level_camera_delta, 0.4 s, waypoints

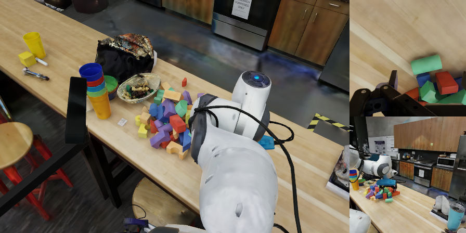R 190 728 542, -1 99 15, -100 -1 -6, 87. Camera 883, 0 73 68, 100 0 0

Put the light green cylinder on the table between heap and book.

R486576546517466503500
